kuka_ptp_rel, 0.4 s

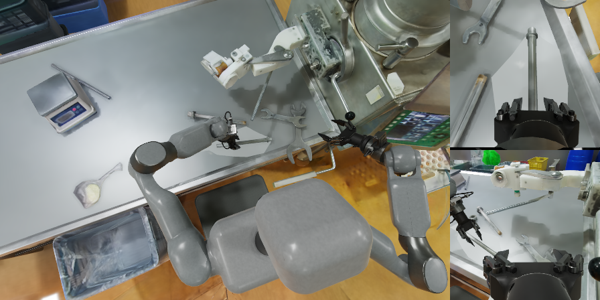R joints 41 -54 -66 124 55 -32 -51, 300 -447 269, 74 32 -59, 40 -91 1, 89. L joints -30 -78 95 -83 -60 24 30, 421 -104 13, -9 -42 -90, -98 22 0, 47. Camera 115 85 1212, 24 -8 -97, -33 -94 0

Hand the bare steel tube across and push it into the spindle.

L: PTP_REL {A1 -0.11, A2 0.09, A3 -0.25, A4 -0.24, A5 -0.34, A6 0.53, A7 -0.31}
L: GRIP(2.7)
